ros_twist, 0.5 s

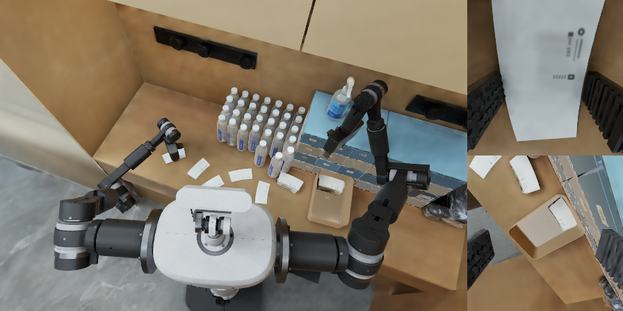R 424 -418 359, -4 1 -100, 67 -74 -3, 80. L 534 294 17, 0 0 -100, -89 -45 0, 60. Camera -155 -48 1346, 47 2 -88, 7 -100 1

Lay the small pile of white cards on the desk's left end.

right_twist: {linear: {x: 0.000, y: 0.000, z: 0.000}, angular: {x: 0.00, y: 0.00, z: 0.00}}
right_gripper: {position: 0.080}
left_twist: {linear: {x: -0.002, y: 0.000, z: 0.031}, angular: {x: 0.00, y: 0.00, z: 0.00}}
left_gripper: {position: 0.052}
